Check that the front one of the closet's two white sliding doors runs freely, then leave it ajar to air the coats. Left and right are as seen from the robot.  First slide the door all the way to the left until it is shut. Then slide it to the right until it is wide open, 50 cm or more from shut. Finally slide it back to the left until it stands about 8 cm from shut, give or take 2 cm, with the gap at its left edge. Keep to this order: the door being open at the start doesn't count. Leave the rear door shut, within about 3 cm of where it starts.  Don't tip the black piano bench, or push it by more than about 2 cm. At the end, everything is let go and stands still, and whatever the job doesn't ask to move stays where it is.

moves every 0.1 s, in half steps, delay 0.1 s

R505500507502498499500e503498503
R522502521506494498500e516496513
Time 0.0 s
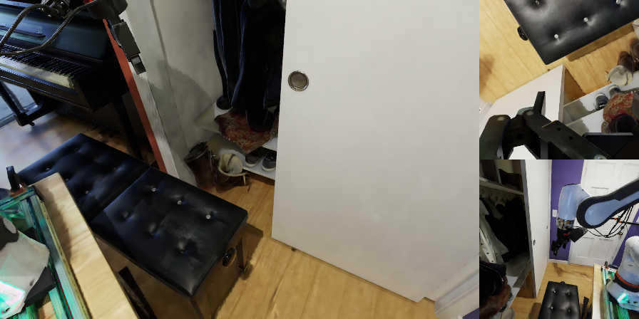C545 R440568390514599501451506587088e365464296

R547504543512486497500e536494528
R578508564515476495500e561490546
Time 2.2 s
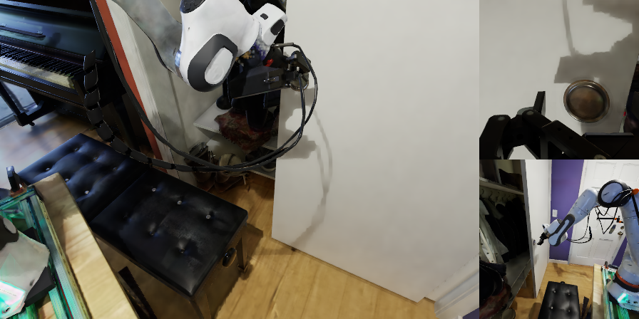C545 R532590409558570542420541544088e425484333

R506500499
R506502498
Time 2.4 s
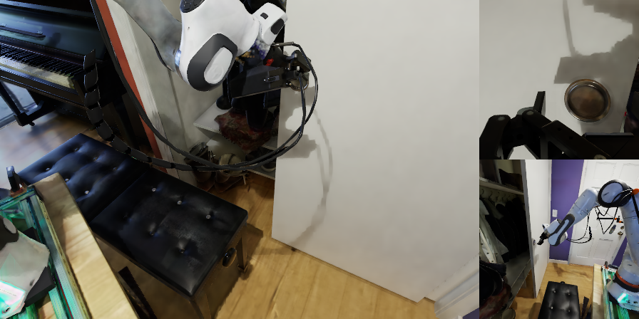C545 R532590409559570541420541543088e424484333

R504502498
hold
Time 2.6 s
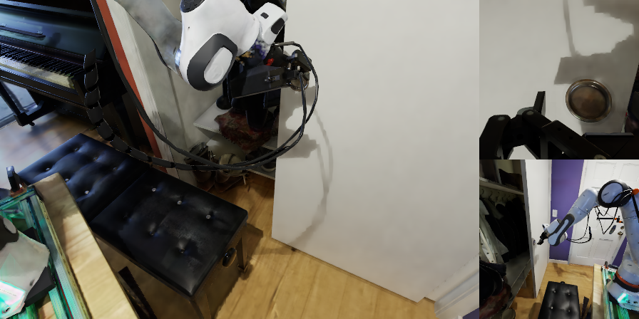C545 R533590409559570541420542543088e424484333

hold
hold
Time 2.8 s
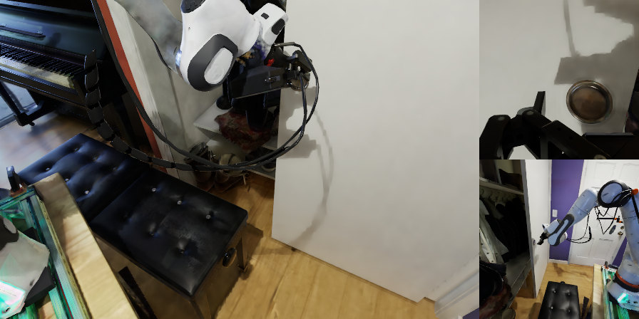C545 R533590409559570541420542543088e425484333

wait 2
R502504506500498500460
R504508509501498502460
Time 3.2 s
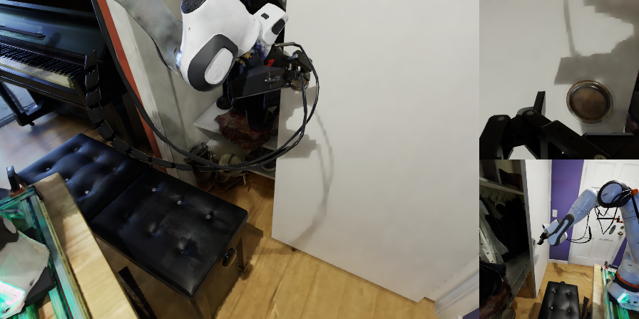C545 R533590409559570541420542543085e425484334

R505510511501498502460
R504512514501498502460
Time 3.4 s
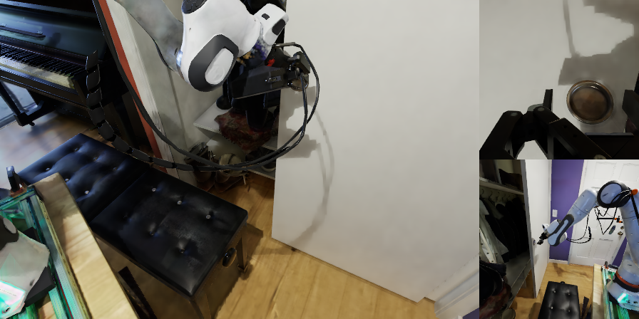C545 R533590409559570541420542543064e425485334

R505514515503498501460
R505514517503500501461
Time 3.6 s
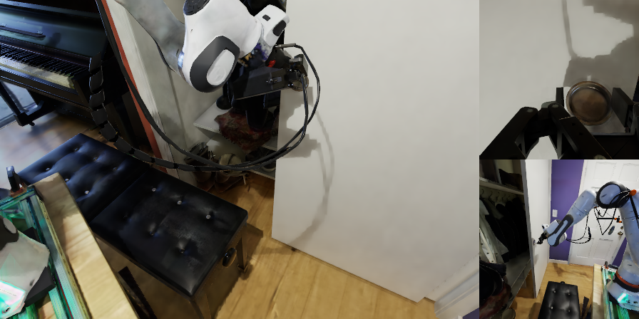C545 R534591410559570541420542543043e426486334

R505512517503500501471
R506512519503500501481
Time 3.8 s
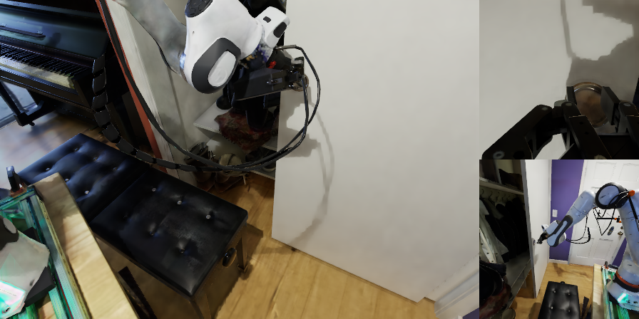C545 R534592411559570541420542543023e426486335

R505510517503500501492
R507510517
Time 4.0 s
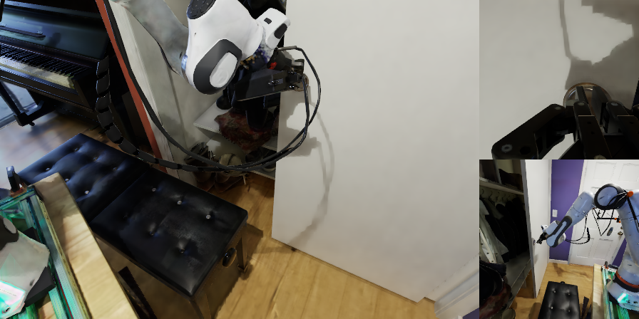C545 R535593412559570542420542543014e427487336

R508510518
R507510517
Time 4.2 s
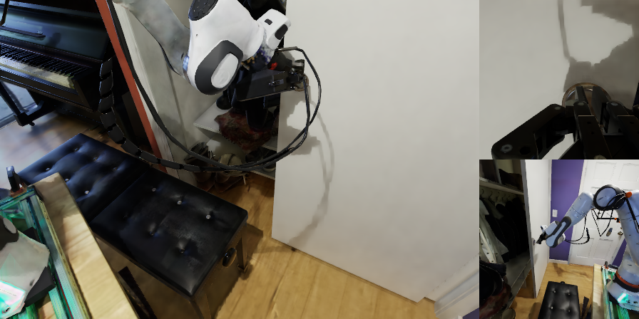C545 R535594413559569542420542543014e428488336

R508510518
R508510518
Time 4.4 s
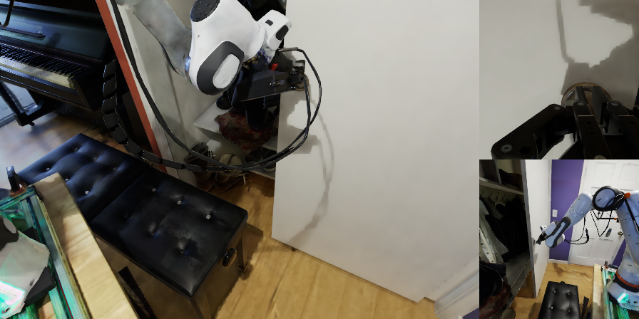C545 R535595414559569542420542543014e428489337

R506508515
R508506514
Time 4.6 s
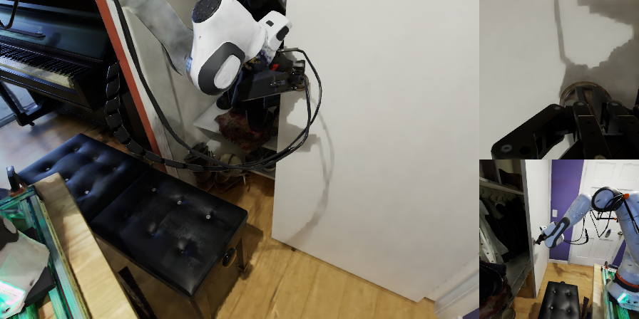C545 R536595415559569542420542543014e429490338

R511504515502500504500
R509502511
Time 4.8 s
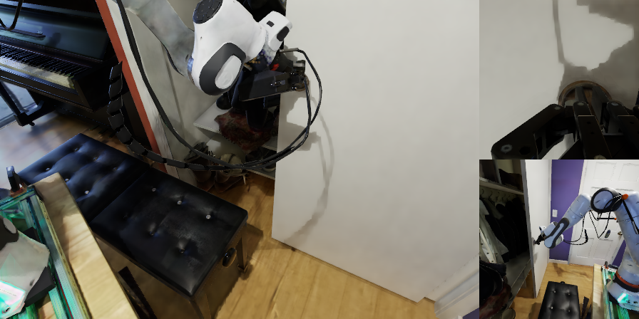C545 R536595416559569543420542543014e429491338

R507502512
R506504515
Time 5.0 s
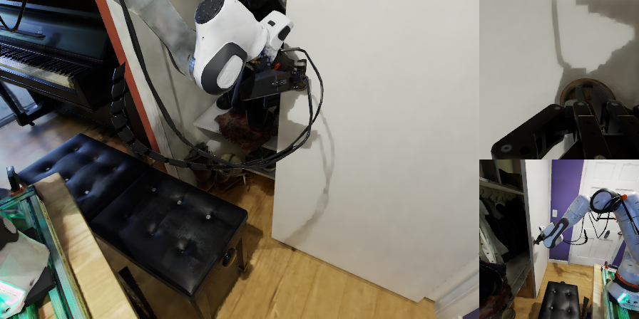C545 R537595417559568543420542543014e429491339

R504504514
R505504515501500506500
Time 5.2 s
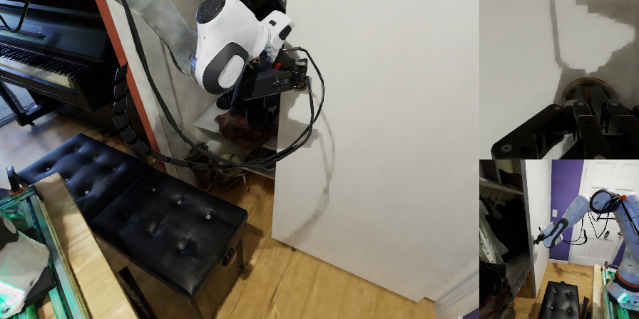C545 R538595418559568543420542543014e430492339

R503504518501500506500
R502506514501502506500
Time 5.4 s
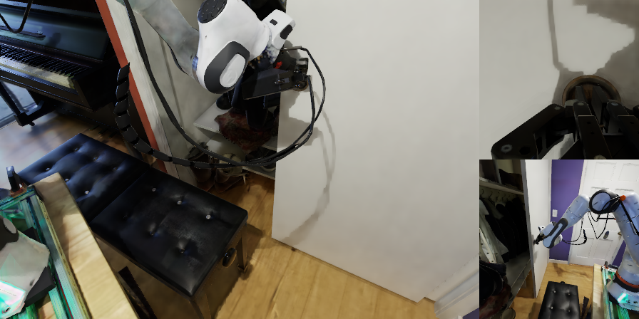C545 R538595418559568543420542543014e430492339

R503504518502502506500
R500500500500500500500
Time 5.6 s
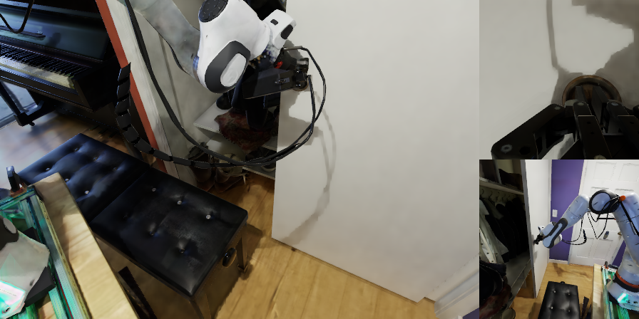C545 R539595418559569543420542543014e430492339

hold
hold
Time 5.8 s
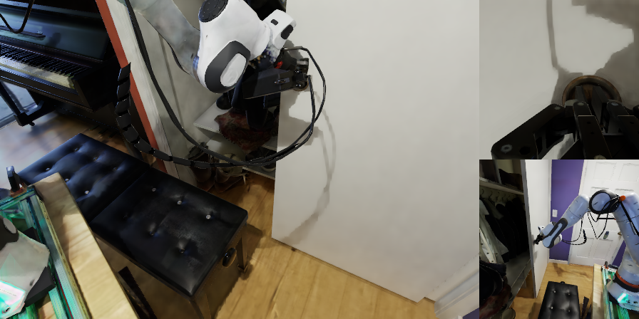C545 R539595418559569543420542543014e430492339

hold
R505496502501500502508
R511492504502500504508
R513490510502500504511
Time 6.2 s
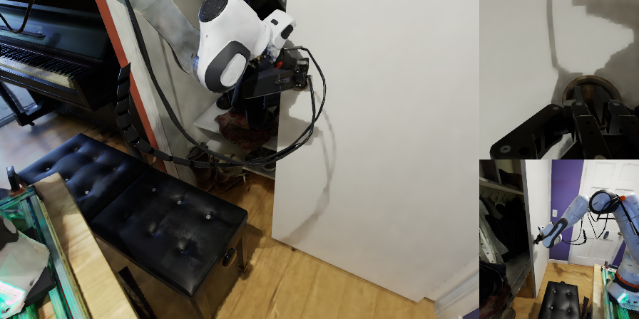C545 R539595418559569543420542543023e430492339

R513486516502500506506
R513480520502500506510
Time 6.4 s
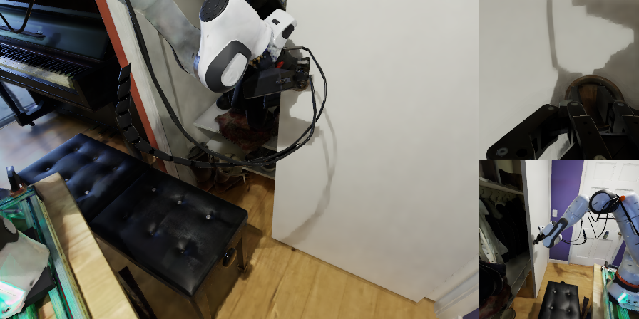C545 R539595418559569543420541543028e430492339

R518472521502500504505
R515472524
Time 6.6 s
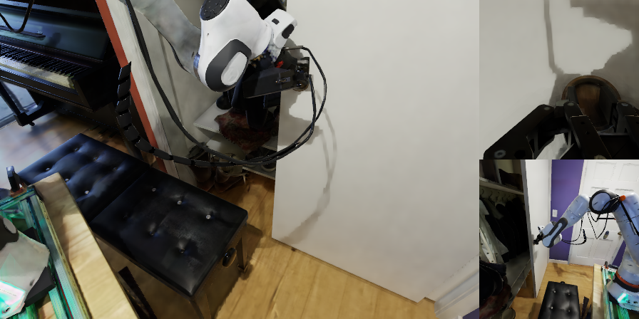C545 R539595418558570542419541543033e430492339

R509470527505500502500
R496472532507500501500
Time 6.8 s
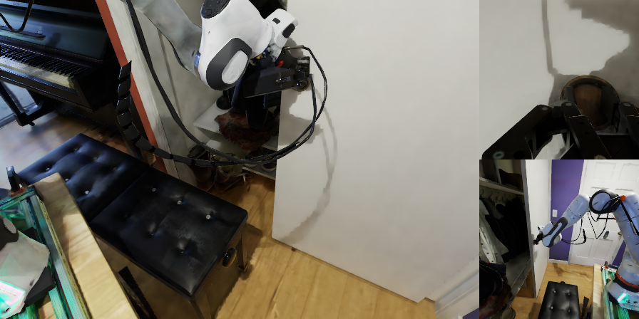C545 R539595418557570542419540543033e430492339

R484472539508500503500
R468474551511498504500
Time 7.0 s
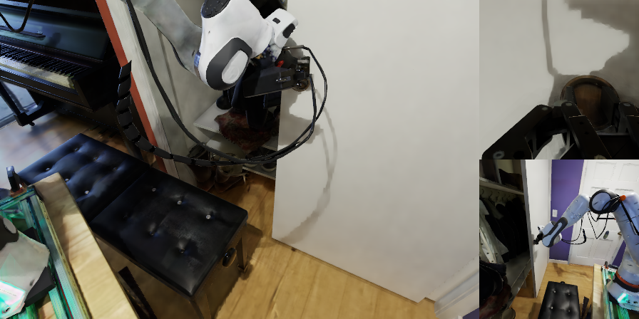C545 R539595418557570542419540543033e430492339

R449476563511498506500
R423476579515498509500
R399478594517496510500
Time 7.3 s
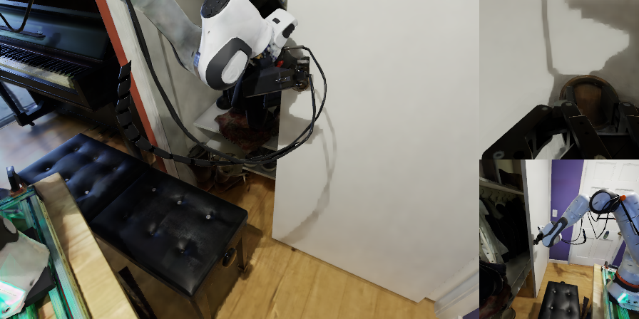C545 R538595419557571542419540544033e429492339

R404478591517496510500
R389478600518494512500
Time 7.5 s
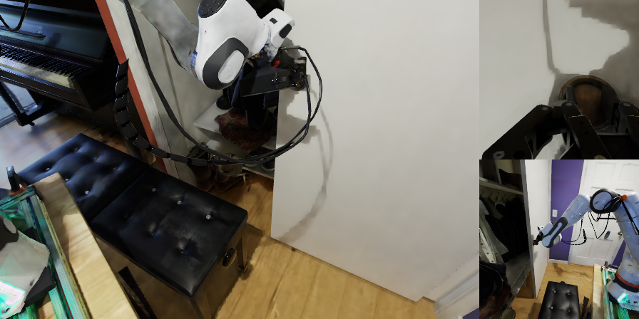C545 R535596420556571543419538544033e428491340

R378476605518494512500
R383476603518496512500
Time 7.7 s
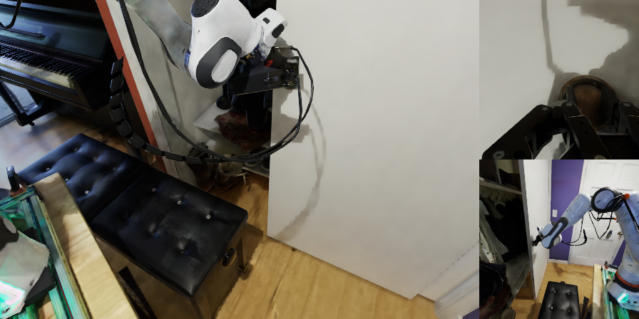C545 R529596423555571544418535544033e427490340

R378474605520496511500
R376474606521496513500
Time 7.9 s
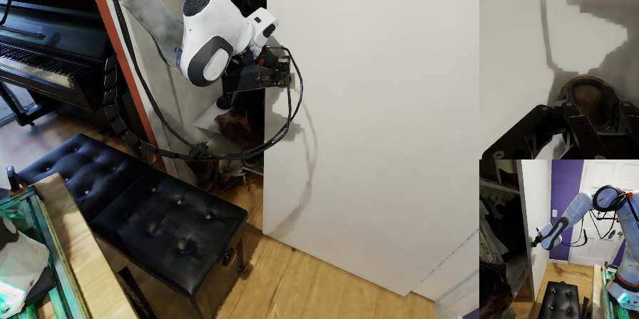C545 R523596426553571546417533545033e424489341

R379472604521496513500
R377470603521496513500
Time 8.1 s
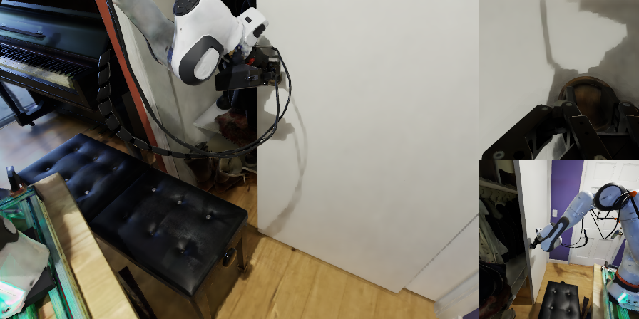C545 R517596430551571548416530545033e422488341

R377468603522496515500
R382468601521498513500
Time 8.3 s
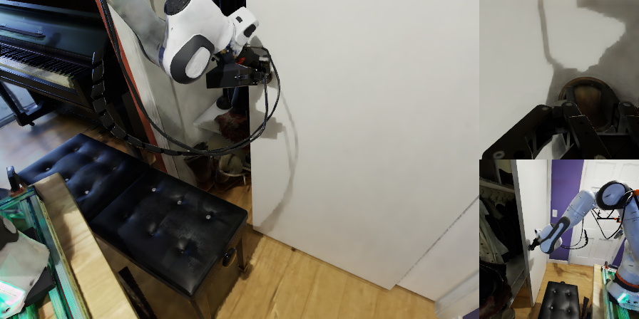C545 R510596433549572550415527546032e421487342

R380466602522498515500
R380466602522498515500
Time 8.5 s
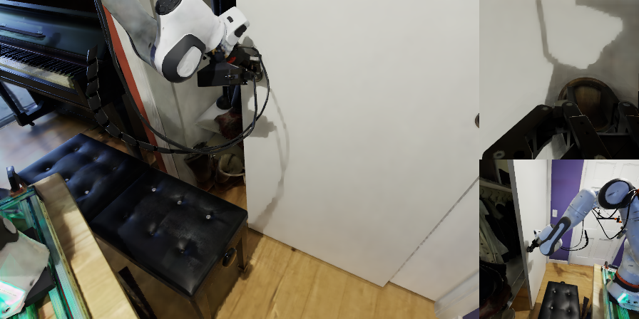C545 R504597437547572551414524546032e419486343

R383464598522498515500
R383462598521498517500
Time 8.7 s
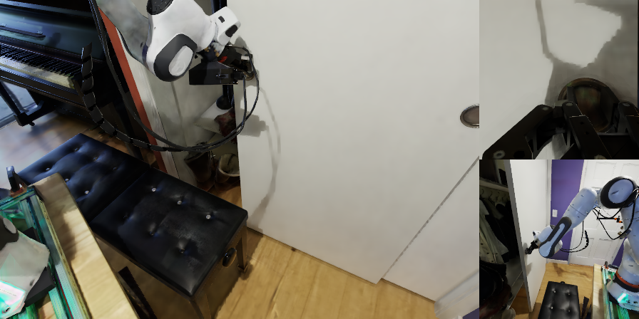C545 R497597440545572553414520546032e417485343

R382460599521500517500
R387460597521500517500
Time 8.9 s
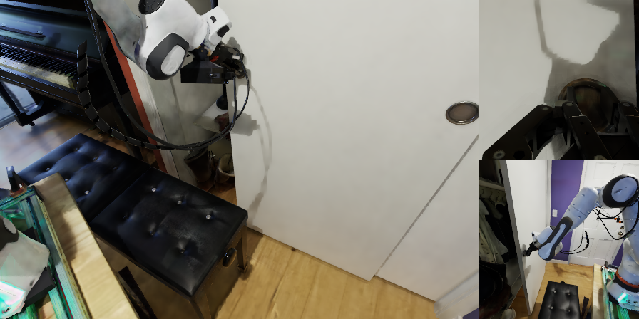C545 R491597444543572555413516547032e415485344

R386460599521500517500
R386460599521500517500
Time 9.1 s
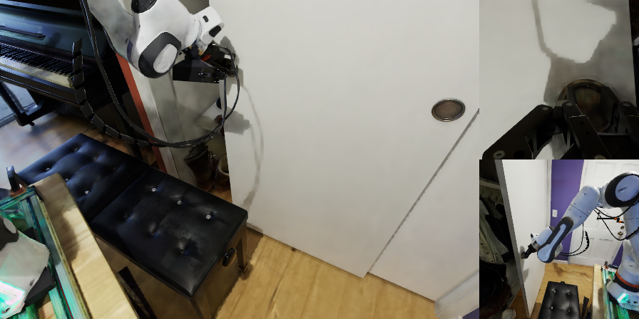C545 R484597447540572556413512547032e413484345

R392458597520500515500
R392458599520500515500
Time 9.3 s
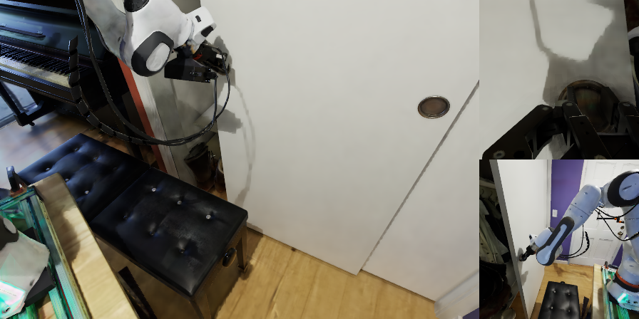C545 R478597450538573557412508548032e411484346

R390456600521500517500
R396456597521500517500
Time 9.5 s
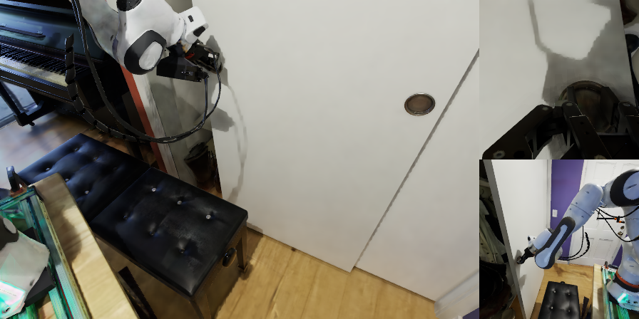C545 R471597454535573559412504548032e410484347

R395454595520498515500
R396454597520498515500
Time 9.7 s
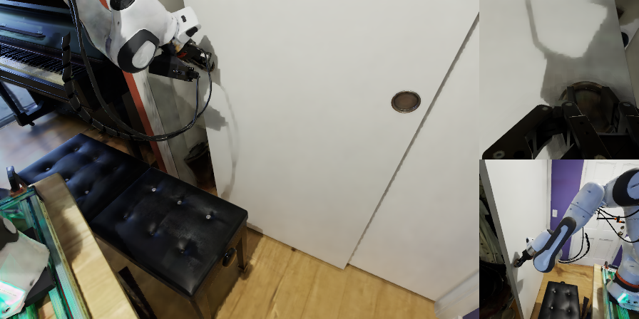C545 R465598457533573560412500548032e408484348

R401454595520500515500
R402456597520500515500
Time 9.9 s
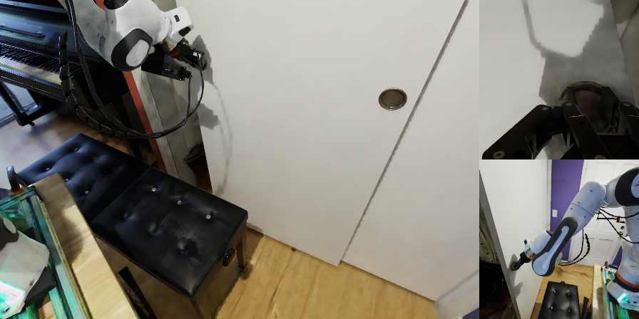C545 R458597461530573562412496548032e407484348

R401460599518500516500
R408464599518500516500
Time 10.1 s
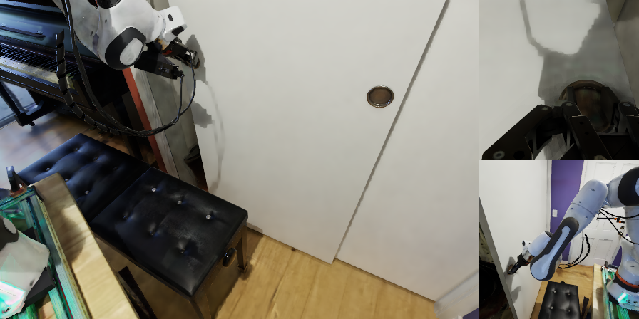C545 R452597464528573563412492548032e405484349

R406466599518500516500
R405466602516500517500
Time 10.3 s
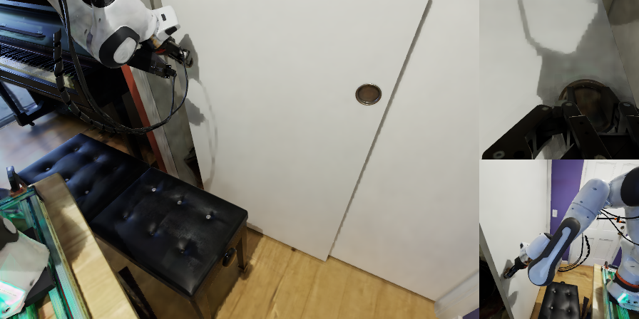C545 R446597468525572564413488547032e403484351

R408468601516500517500
R406468601516500517500
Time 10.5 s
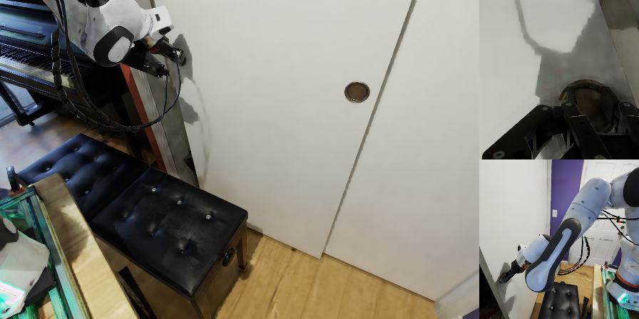C545 R439597471523572565413485547032e401485352

R405466602514500518500
R424466592513500516500
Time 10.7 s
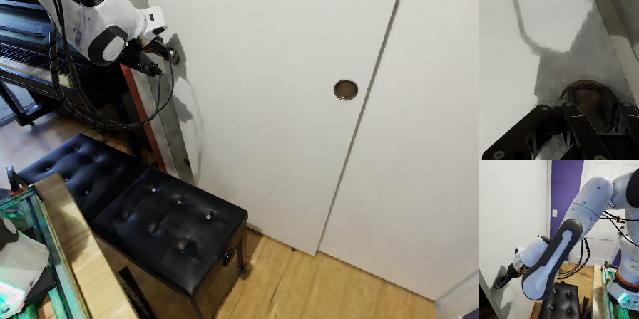C545 R433597474521572566414481547032e399485354

R430466589513500514500
R436466584513500514500
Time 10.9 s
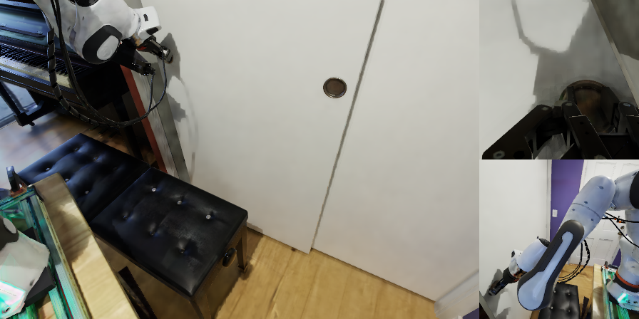C545 R427597478518572567414478547032e397486355

R457466573511500510500
R464468568509500511500
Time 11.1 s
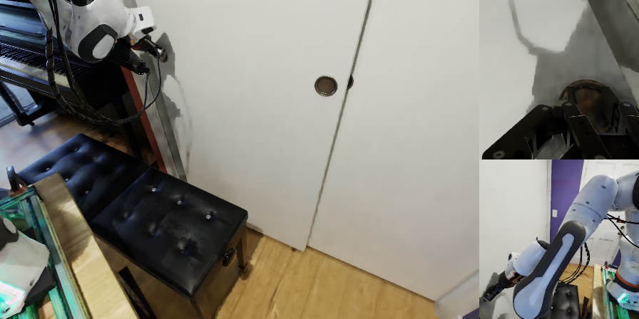C545 R422597480517572568415476546032e396487356

R470468567508500509500
R474470566508502509500
